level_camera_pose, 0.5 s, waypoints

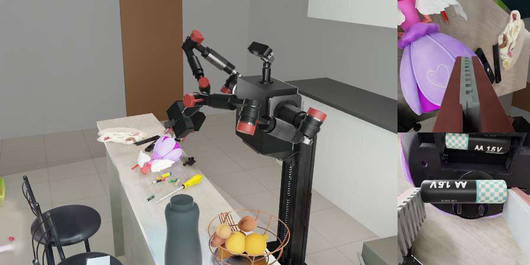R -100 725 1908, -46 65 -61, -82 -4 57, 49. L -144 642 1771, -55 67 50, -35 -73 59, 0. Camera 837, 0 34 94, 100 0 0
R475681727454565439418496557049 L464661693445567550465427559000

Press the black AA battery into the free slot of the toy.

R474683730452563439420498560042 L457670707445567549465428559000
